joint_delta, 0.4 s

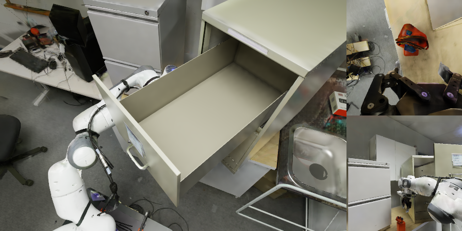R joints -139 -49 107 -75 58 94 73, 724 -5 190, 11 17 -98, 98 -18 8, 79. Camera 98 -350 1105, 52 25 -81, 43 -90 -1

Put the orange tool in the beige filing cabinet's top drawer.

R465448545527508492496499
